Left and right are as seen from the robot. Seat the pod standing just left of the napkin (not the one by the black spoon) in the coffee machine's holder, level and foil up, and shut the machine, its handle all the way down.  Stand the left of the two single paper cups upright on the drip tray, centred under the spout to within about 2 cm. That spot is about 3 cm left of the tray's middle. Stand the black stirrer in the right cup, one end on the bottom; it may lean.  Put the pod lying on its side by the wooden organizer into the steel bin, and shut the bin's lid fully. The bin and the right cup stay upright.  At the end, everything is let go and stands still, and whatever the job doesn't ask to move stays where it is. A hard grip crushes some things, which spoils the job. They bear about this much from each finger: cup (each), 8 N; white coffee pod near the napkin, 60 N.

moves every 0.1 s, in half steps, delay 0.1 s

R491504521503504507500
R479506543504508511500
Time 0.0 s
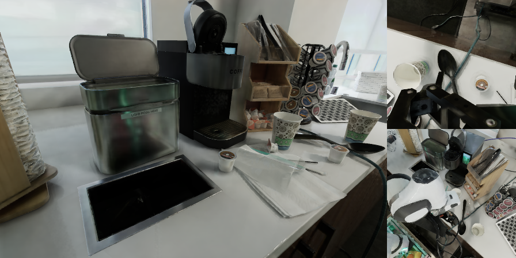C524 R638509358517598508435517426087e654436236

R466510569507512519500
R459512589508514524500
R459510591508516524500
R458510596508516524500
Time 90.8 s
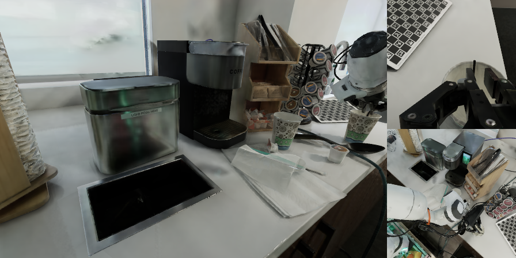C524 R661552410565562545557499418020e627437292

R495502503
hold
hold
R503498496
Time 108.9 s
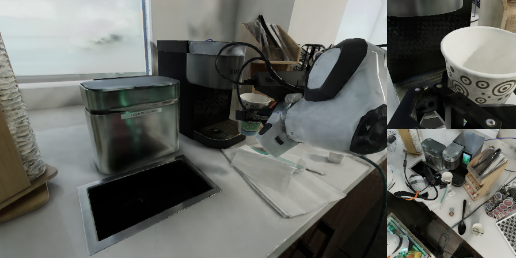C524 R544549386483528595598500518077e610437281

R504498501
hold
hold
hold
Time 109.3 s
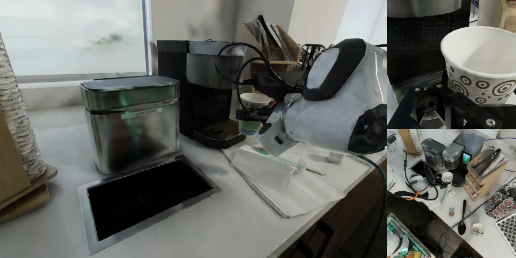C524 R544549387483528595598500517077e610438282

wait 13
R482498513
R461500526
R436502542
R418508553
R405520559
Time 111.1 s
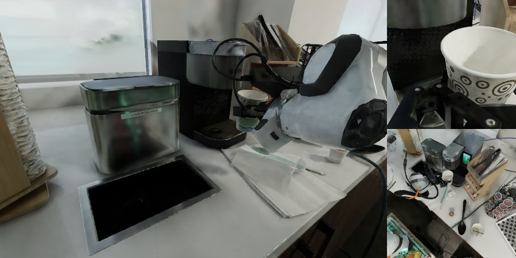C524 R541546389483527595599500517077e609438282

R405528559
R423532548
R432536544
R441536539
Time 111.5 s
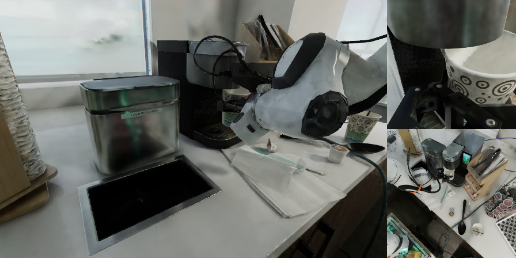C524 R531546395483526595599500517077e603442285

R445534538
R454532531
R466538525
R474544520
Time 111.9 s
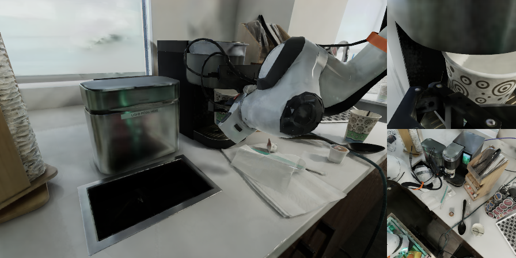C524 R525547399483526595598500517077e598445288

R479546515
R482542513
R484542512
R486540512
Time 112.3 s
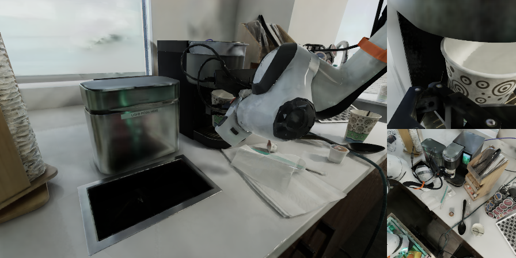C524 R524550400483526595598499518077e596447289

R488542510
R488538510
R488534510
R488528512
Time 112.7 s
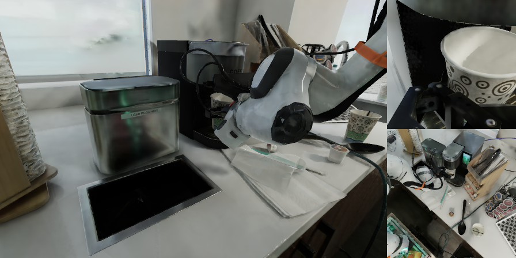C524 R524552400484527595598498518077e595448289

R488524512
R488524510
R490522511
R493518507
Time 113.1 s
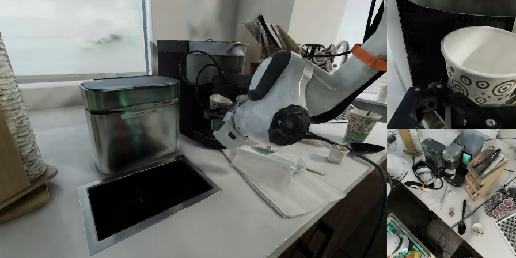C524 R523554400484527595598499517077e594449290

R495510505
R496502501
hold
R498496498
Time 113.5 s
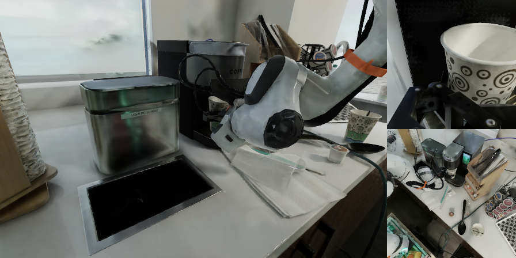C524 R522556401484528595599500517077e593450292

R501496496
R503496496
R503496496
R503496496
R503496496
R503496496
R502496498
R502496498
R505496497
R505498497
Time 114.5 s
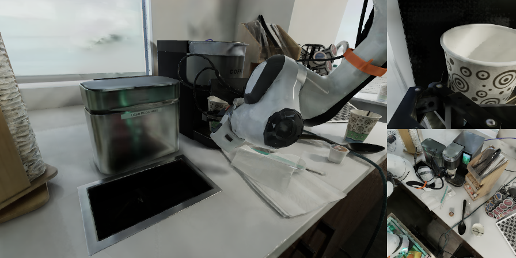C524 R522556401483528595598500518077e593450292

R505498497
hold
hold
hold
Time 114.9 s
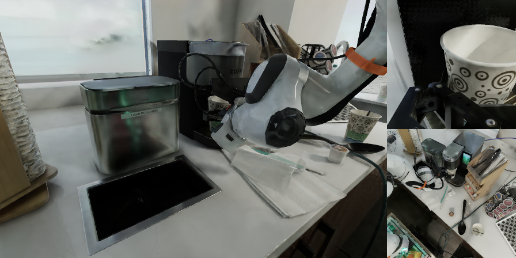C524 R522555401483528595598500518077e593450291

hold
hold
R500500502500500500510
R500500502500500500510
R500500502500500500509
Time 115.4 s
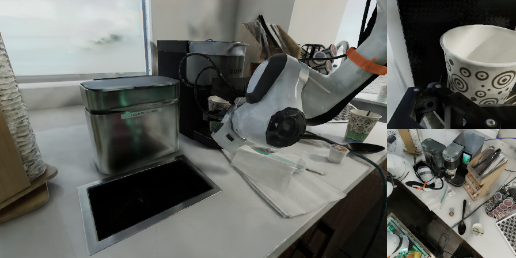C524 R522555401483528595598500518083e593450291

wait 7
R500502488
R502504474
R507506459
R507504444
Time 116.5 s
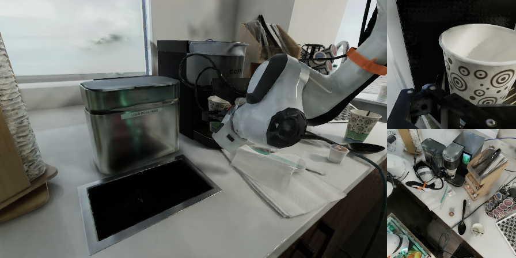C524 R523556400483528594598500518087e593449291

R510490425
R517476410
R519472422504504501500
R523466421506506503500
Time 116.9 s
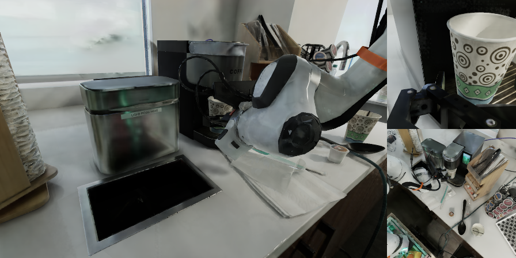C524 R522556391481530593598499520087e595447288

R526464427506508501500
R527466432504508501500
R526468437504508499500
R524472455504508499500
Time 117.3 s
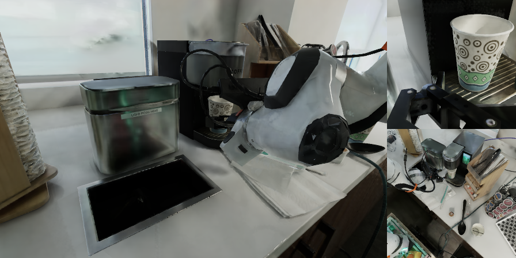C524 R524553382480530593598501520087e599443283

R522476463505508497500
R521478469505506497500
R519480471507506497500
R519482473507506495500
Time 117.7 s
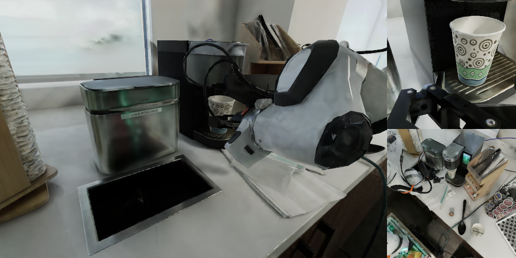C524 R525551377480530593598502520087e603440281

R516482474507506495500
R516482474505508497500
R514482474505508497500
R514482478505508497500
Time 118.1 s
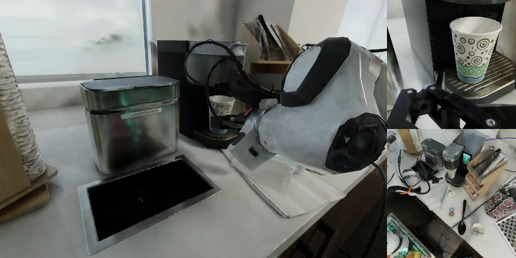C524 R526550374480530593598502520087e604439279

R513484484505506495500
R514488490505506495500
R513490494505506495500
R513490494505506497500
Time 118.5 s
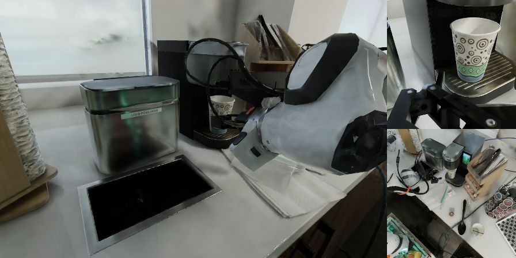C524 R526549372480530593598502520087e605438278

R511490496505506497500
R509492495505506497500
R505494495
R503498496
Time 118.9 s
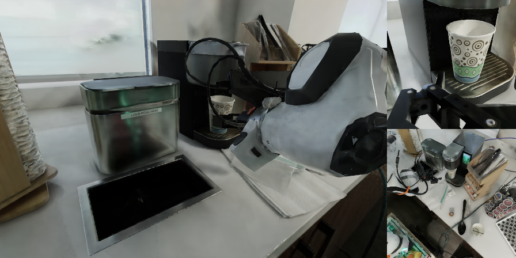C524 R527548372483529594598500518087e606438278

hold
hold
hold
hold
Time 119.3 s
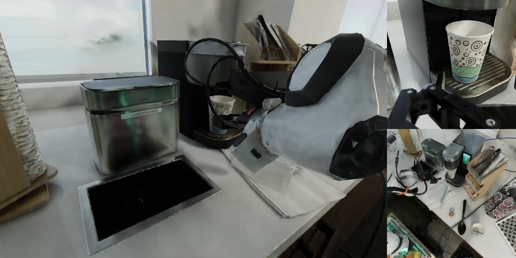C524 R527548371484528595599499517087e606438278

hold
hold
hold
hold
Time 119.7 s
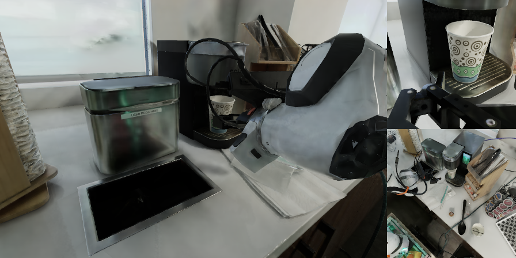C524 R527548371484528595599499517087e606438278

hold
hold
hold
hold
